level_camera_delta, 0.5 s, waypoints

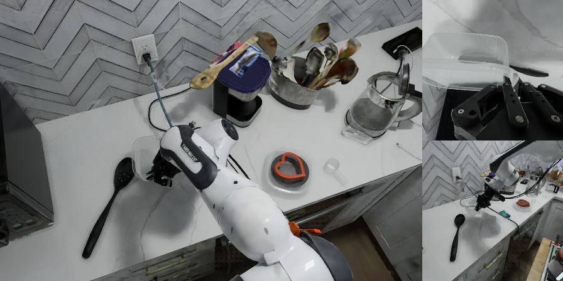R -190 1019 460, -69 72 -7, 14 4 -99, 12. Camera 1138, 0 87 50, 100 0 0

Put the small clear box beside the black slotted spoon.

R508556511502501503488
